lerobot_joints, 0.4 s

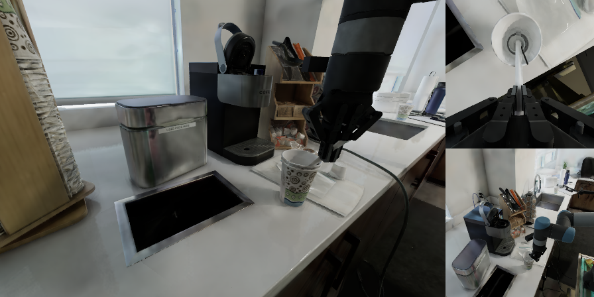R joints -177 -99 113 -105 -90 35, 404 158 176, 0 0 -100, -52 -85 0, 6. Camera 279 493 305, 74 -54 -40, -58 -81 3
{"j1.pos": -176.5, "j2.pos": -98.8, "j3.pos": 113.5, "j4.pos": -104.6, "j5.pos": -90.1, "j6.pos": 34.7, "grip.pos": 7}

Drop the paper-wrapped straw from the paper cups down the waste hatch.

{"j1.pos": -175.8, "j2.pos": -100.1, "j3.pos": 112.2, "j4.pos": -102.0, "j5.pos": -90.1, "j6.pos": 35.4, "grip.pos": 8}
